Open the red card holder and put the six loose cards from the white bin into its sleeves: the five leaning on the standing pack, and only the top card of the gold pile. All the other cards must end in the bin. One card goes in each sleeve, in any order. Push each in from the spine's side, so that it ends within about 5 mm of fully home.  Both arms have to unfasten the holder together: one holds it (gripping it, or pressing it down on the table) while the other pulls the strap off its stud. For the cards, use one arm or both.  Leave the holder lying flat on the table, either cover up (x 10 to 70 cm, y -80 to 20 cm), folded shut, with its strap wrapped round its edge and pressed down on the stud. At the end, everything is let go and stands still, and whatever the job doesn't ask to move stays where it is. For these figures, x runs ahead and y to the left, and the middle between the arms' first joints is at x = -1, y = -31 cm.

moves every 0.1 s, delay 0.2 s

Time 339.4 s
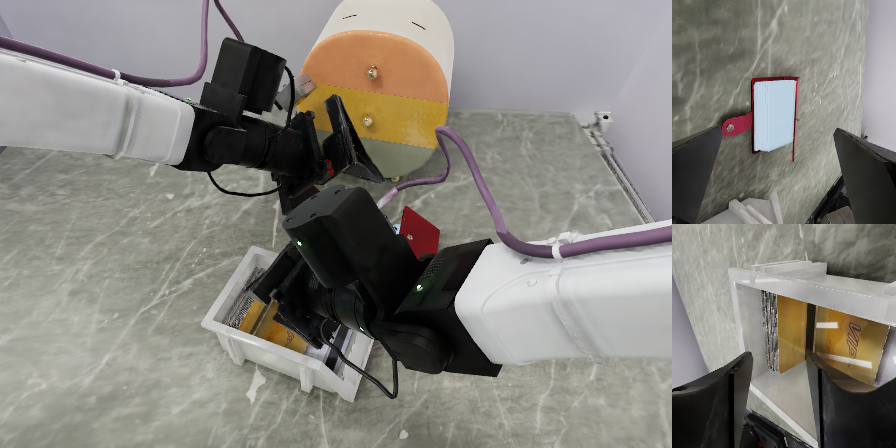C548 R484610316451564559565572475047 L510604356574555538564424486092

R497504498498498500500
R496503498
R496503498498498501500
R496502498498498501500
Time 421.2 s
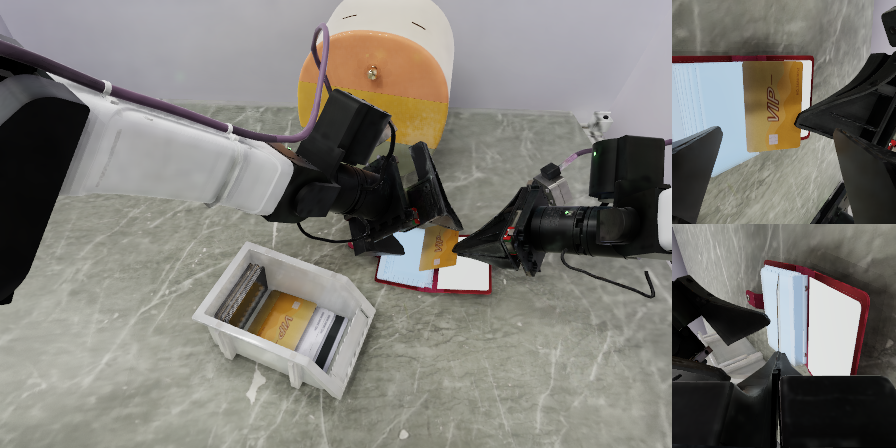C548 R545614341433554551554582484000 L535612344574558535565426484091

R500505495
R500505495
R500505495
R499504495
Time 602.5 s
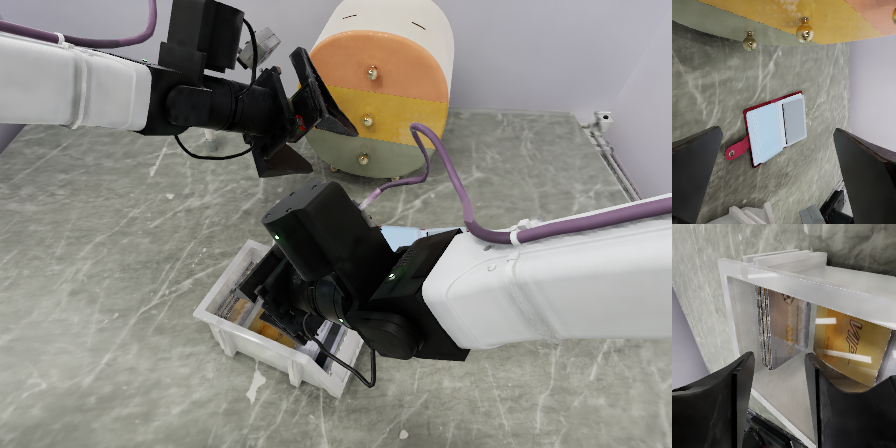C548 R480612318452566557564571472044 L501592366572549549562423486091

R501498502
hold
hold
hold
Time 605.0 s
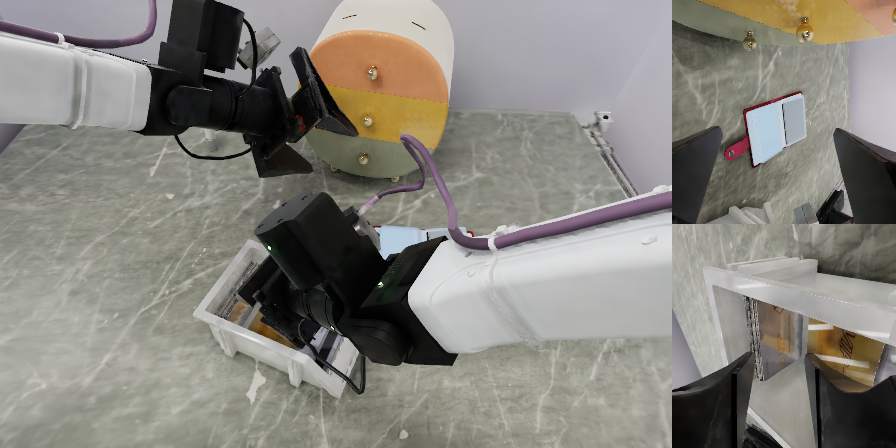C548 R479614318454567558565570471044 L501592366572549549562423486091

hold
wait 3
R501501499
R501502499
R501502500
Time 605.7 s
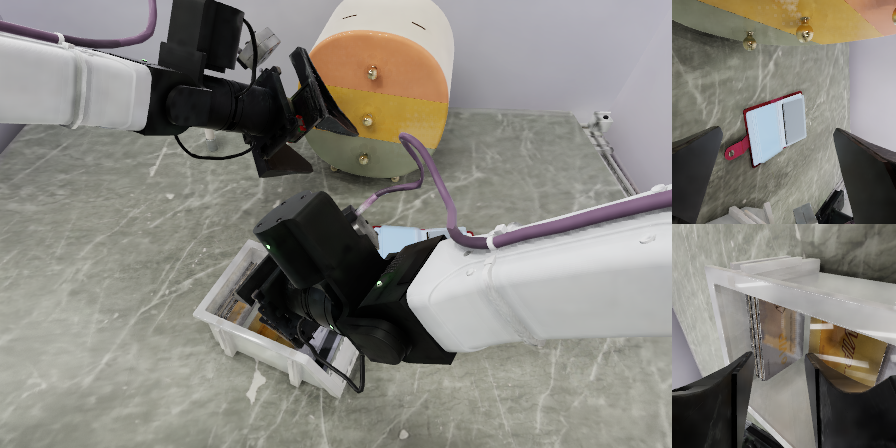C548 R479614318454567558566570472044 L501592366572549549562423486091

R501502500
R501502500
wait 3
R501501499
hold
R500501499500500500483
R500501499500500500483
R501501499500500500487
hold
R501501499
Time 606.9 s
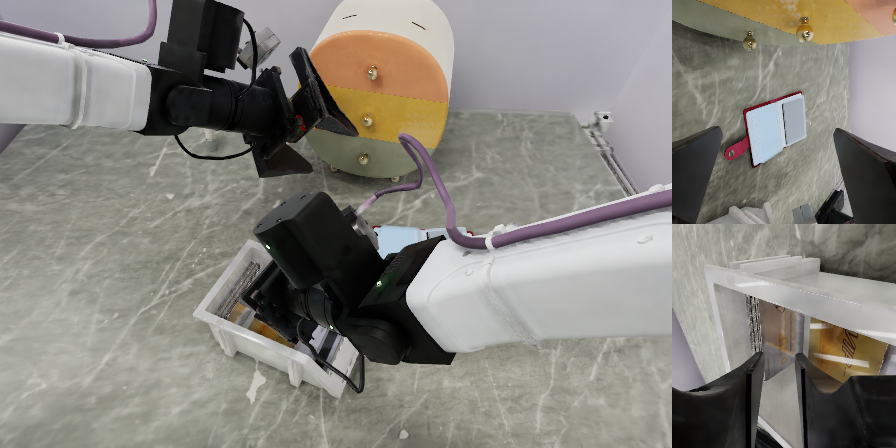C548 R479614318453567558565570472027 L501592366572549549562423486091

R501501499
R501501499
R501501499
R501501499
R501501499
hold
R501501499
R501501499
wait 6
R503502498499500498500
R504503497
R505503497498500497500
R507503496498500496500
R508503495497500496500
R509502494497500496500
R509501494497500496500
R508499495498500496500
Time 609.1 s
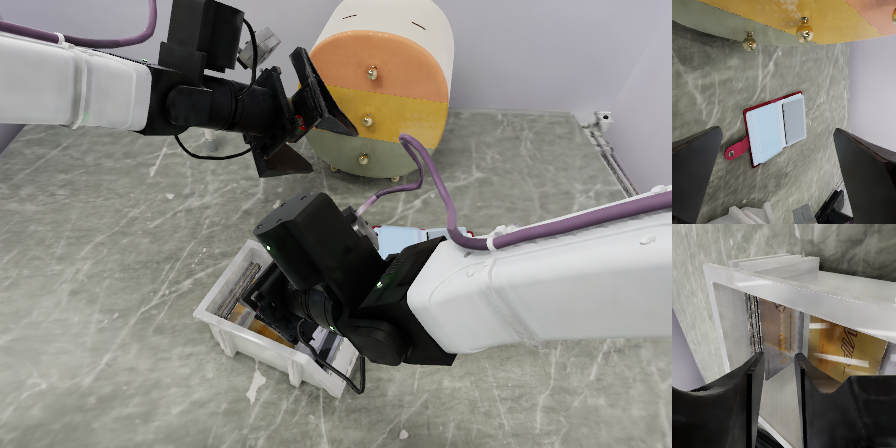C548 R479614318454567558566570471027 L501592366572549549562423486091

R506497496498500498500
R505494497
R503494498
R502494499
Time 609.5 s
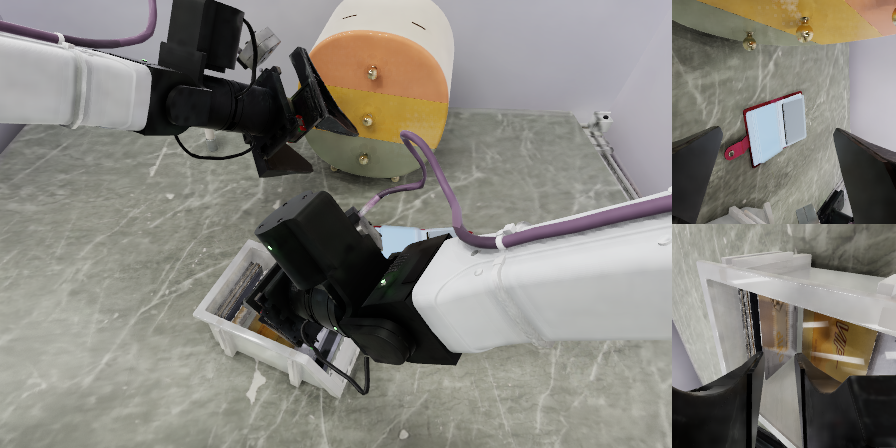C548 R481614317455569557567568471027 L501592366572549549562423486091

R501494500
R500494500
R500494500
R500494501
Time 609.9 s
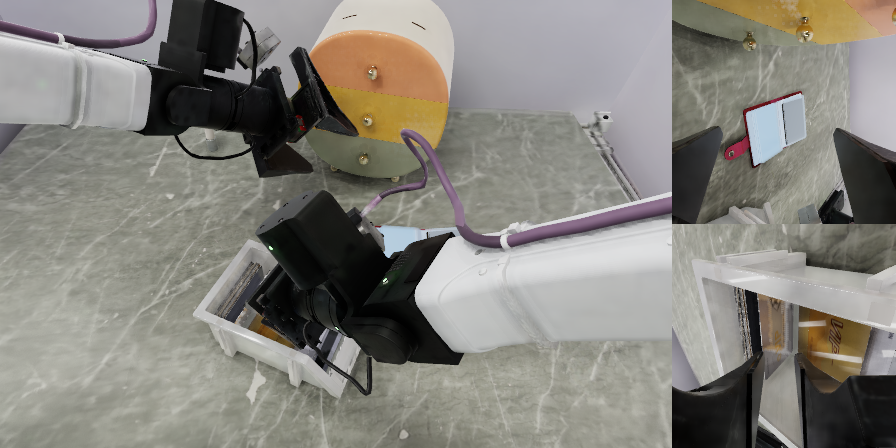C548 R481614316456570556568567470027 L501592366572549549562423486091

R498494501
R497493502
R496493503502501503500
R496493503502501503500
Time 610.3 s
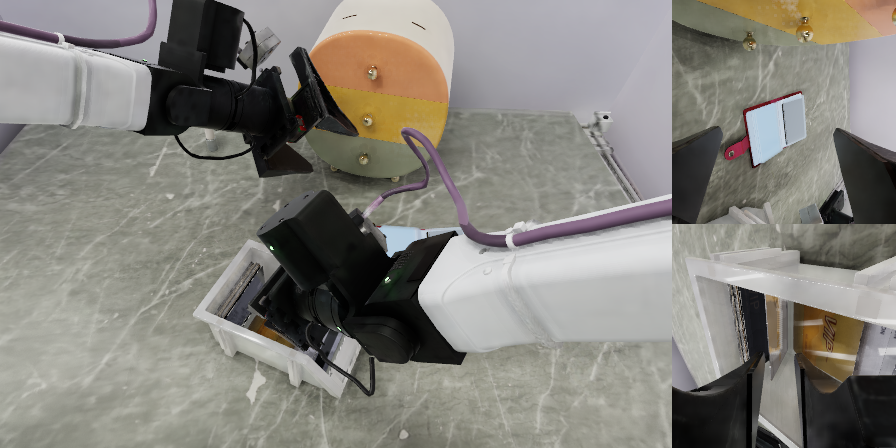C548 R482615316457572555569565469027 L501592366572549549562423486091

R496493504502501503500
R496494503502501502500
R496495503
R497496503
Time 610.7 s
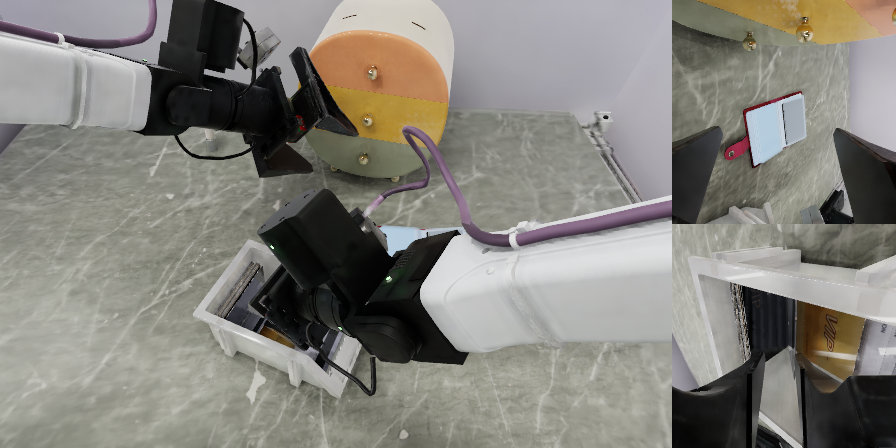C548 R482614316456571555569566470027 L501592366572549549562423486091

R497496503
R498497503
R499498503
R500499502
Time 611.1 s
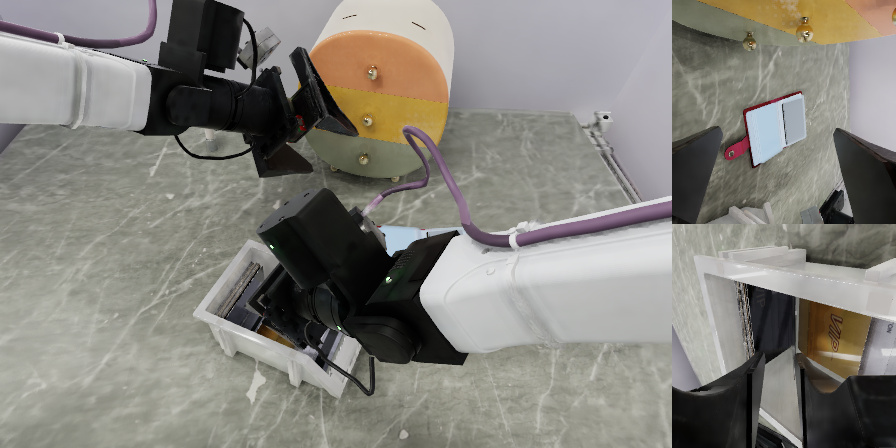C548 R481613316455570556568567470027 L501592366572549549562423486091

R500499502
R500499502
hold
hold
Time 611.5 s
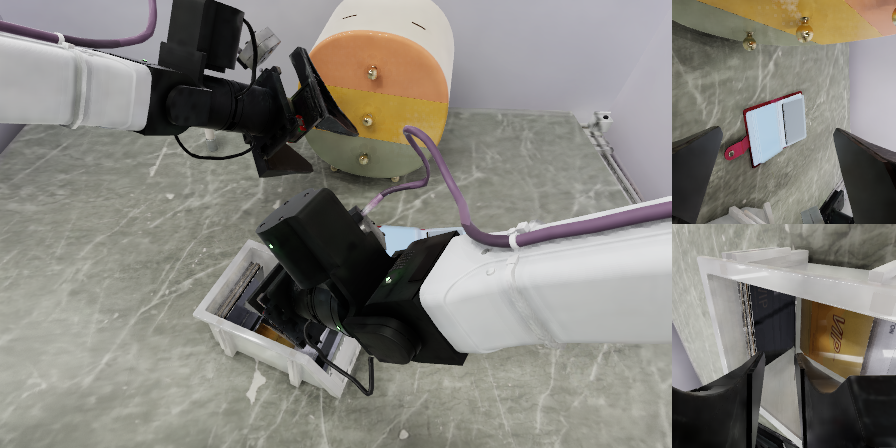C548 R481613316456570556568567470027 L501592366572549549562423486091

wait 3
R501504499
R502506499499500499500
R504508499498499498495
R506511499498499498495
R508513499498499498492
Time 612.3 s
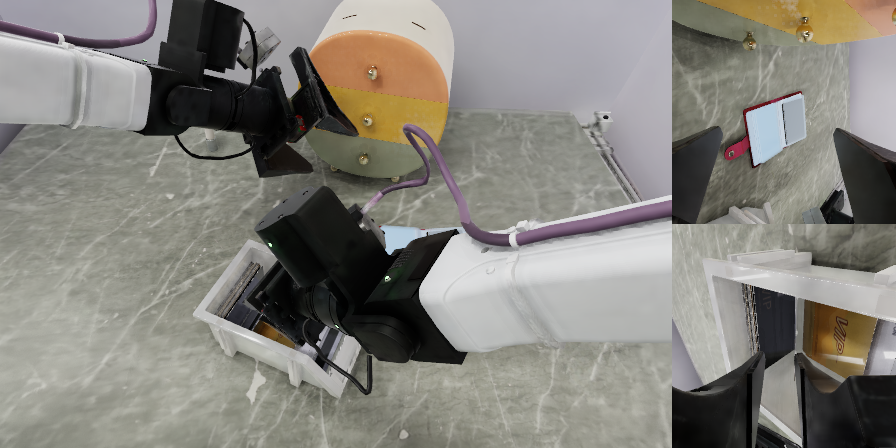C548 R481613316456569557567568470026 L501592366572549549562423486091

R510515499497499497495
R510516499497499497500
R512518497497498496495
R514520497496498496500
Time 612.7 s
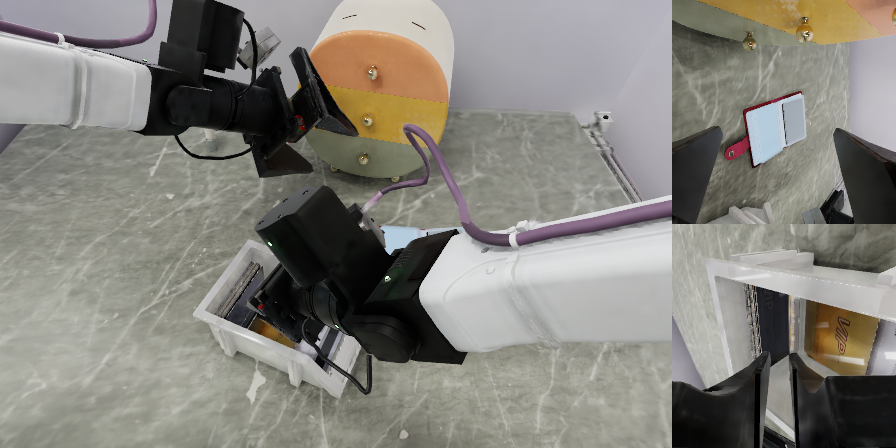C548 R481613317455569557567568470018 L501592366572549549562423486091

R514521497496498495500
R513520495496497495500
R510519494496497496500
R510519493496496496500
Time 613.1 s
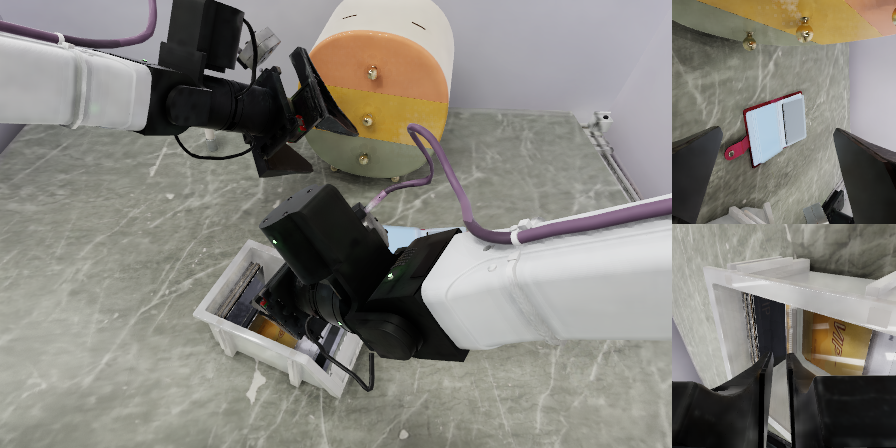C548 R482613318456569558567568470013 L501592366572549549562423486091

R510519493496497496500
R510519493496497496500
R509517494497497496500
R505512496498498497500
R502507498
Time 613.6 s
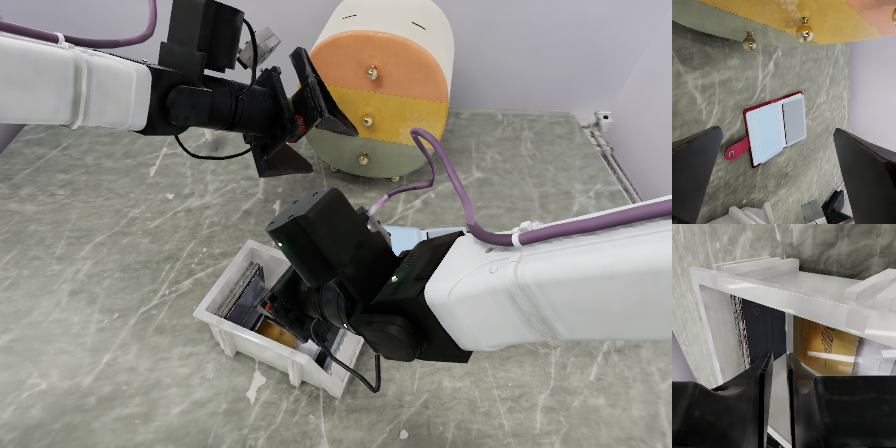C548 R484616316457571555569566469013 L501592366572549549562423486091

R500504499
hold
hold
hold
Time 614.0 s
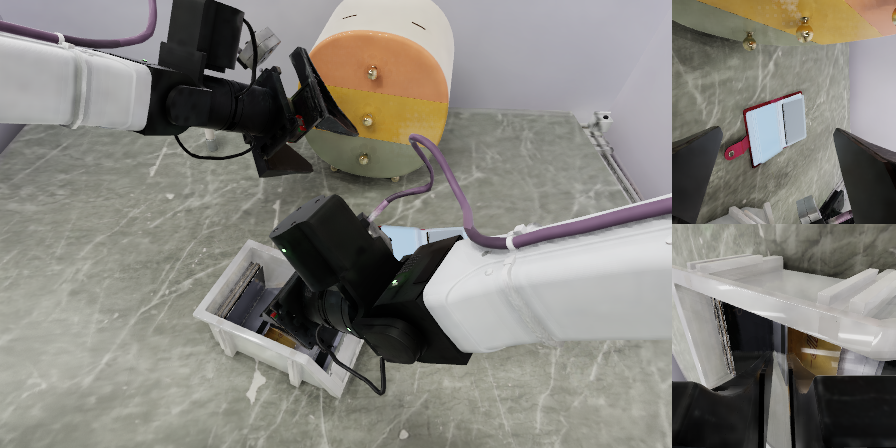C548 R484618316457572554570564470013 L501592366572549549562423486091

R500500500500500500495
R500500500500500500495
R500496501501500501494
R499492501501500502495
R498488501502500503495
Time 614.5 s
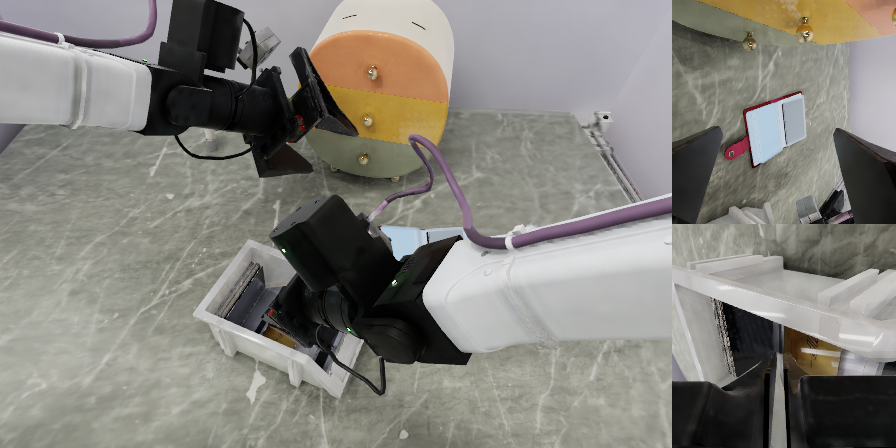C548 R484618316457572554570564470006 L501592366572549549562423486091

R498485501502500503500
R503472500502500504500
R509459498503501505500
R516448496503501506500
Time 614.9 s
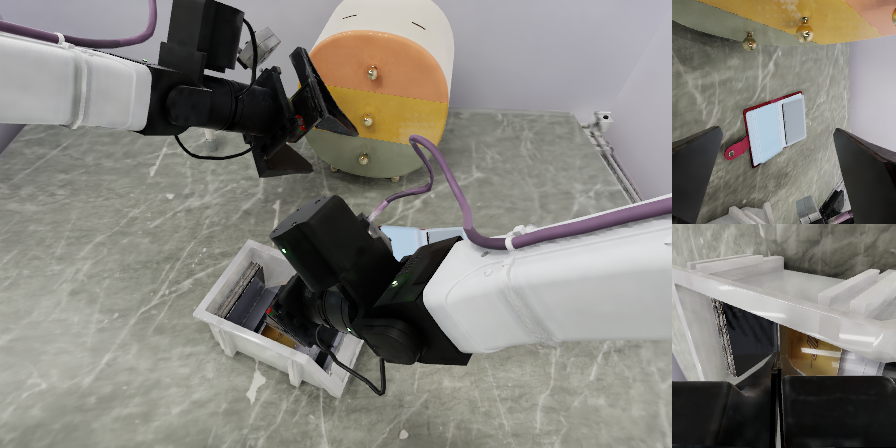C548 R484617316457572554570565470001 L501592366572549549562423486091

R521445494503501506500
R519463493501501503500
R525475488500500503500
R531482484500499504500
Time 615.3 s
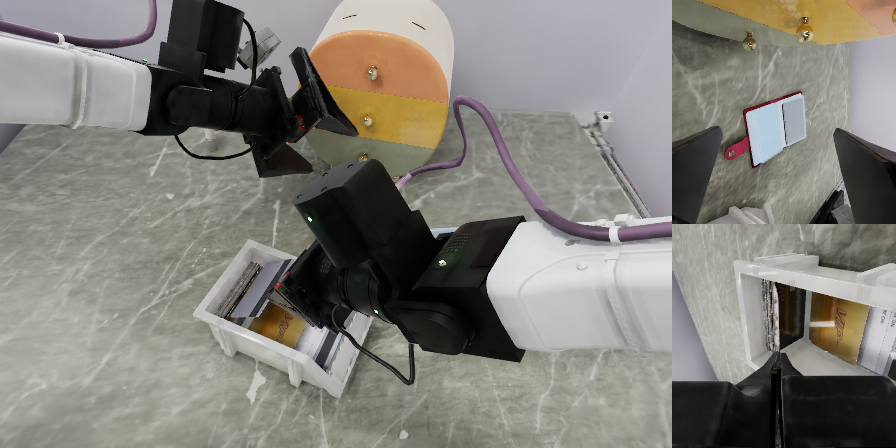C548 R488600316451564559563573473001 L501592366572549549562423486091

R539480481501499506500
R528478487502499506500
R527480487502499505500
R530489485500498503500
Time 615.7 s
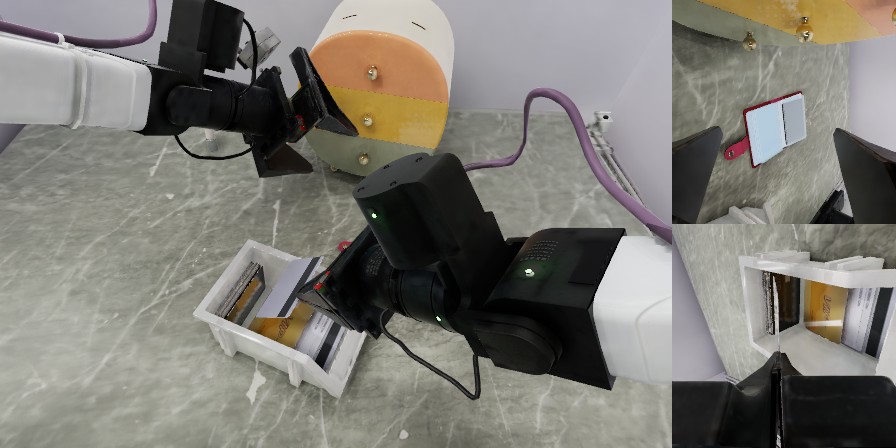C548 R498595312449561560559576473001 L501592366572549549562423486091

R541498481
R534497484
R533497488500497500500 L509505489499498500500
R535502492499495500500 L518511479498497501500
